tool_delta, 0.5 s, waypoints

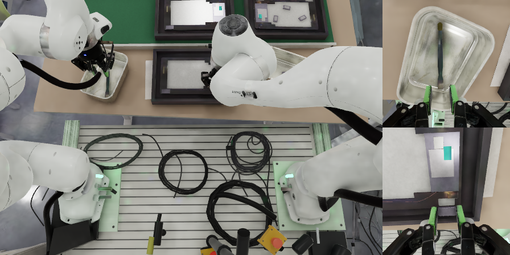R 100 914 441, 0 100 0, 100 0 -1, 28. L -308 883 481, 1 99 -11, 100 0 4, 27. Camera 973, 0 95 31, 100 0 0

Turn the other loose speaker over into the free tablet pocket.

R503500517500500500472 L500500500500500500499
